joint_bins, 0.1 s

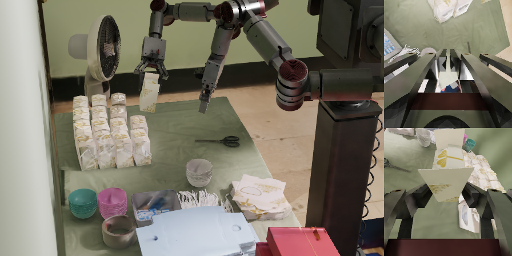R joints 152 -79 -13 -41 -6 99 -125, 586 -278 143, 24 74 -63, 96 -10 25, 51. L joints 2 89 -33 -60 -71 95 -40, 472 78 244, 12 -29 -95, -51 -84 19, 6. Camera 883 1752 1149, -19 -85 -49, -98 22 0

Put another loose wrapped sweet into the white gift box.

127 129 129 133 128 124 126 150 128 128 130 125 128 128 139 44
